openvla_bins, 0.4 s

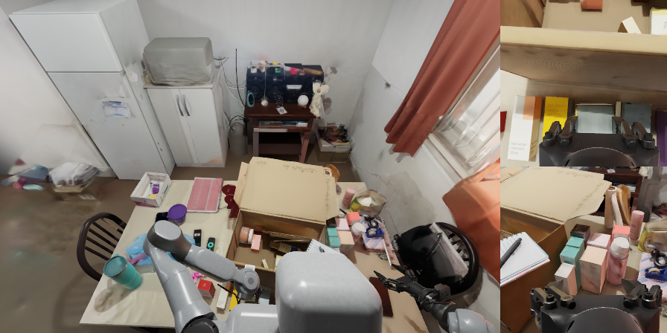R 559 427 920, -25 -12 96, 95 -23 22, 89. L 1 597 1060, 4 54 84, 99 8 -10, 47. Camera 1271, -2 -70 -72

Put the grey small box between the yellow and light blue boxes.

128 128 128 128 128 128 255 128 128 128 127 127 127 226
